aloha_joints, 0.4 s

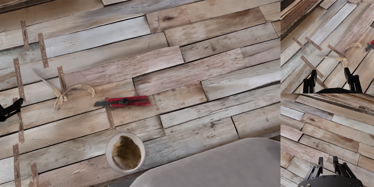R joints -31 43 57 -121 21 54 64, 359 -407 254, 73 35 -59, 44 -90 2, 23. L joints 21 54 -33 -117 -21 43 -59, 403 337 197, 61 -46 -64, -69 -71 -14, 64. Camera 130 64 814, 29 -8 -95, -27 -96 0
[0.364, 0.939, -0.579, -2.050, -0.361, 0.744, -1.036, 0.88, -0.547, 0.753, 0.994, -2.107, 0.365, 0.940, 1.122, 0.31]

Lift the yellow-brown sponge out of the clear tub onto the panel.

[-0.039, 1.091, 0.054, -1.992, -0.288, 0.513, -1.014, 0.87, -0.612, 0.742, 0.811, -2.226, 0.469, 0.820, 1.058, 0.30]
